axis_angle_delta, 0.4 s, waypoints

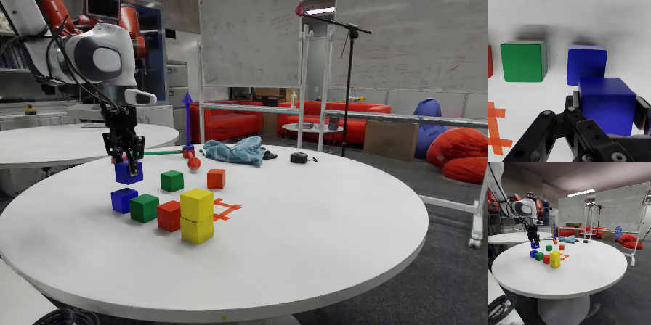R 445 101 96, -1 -2 -100, -5 100 -2, 50. Camera 14 -579 322, 79 56 -26, 58 -81 0

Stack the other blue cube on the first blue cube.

position: -2.2 -1.4 -0.2; rotation: 0.61 -0.33 -0.72 1.6; gripper: 0.9
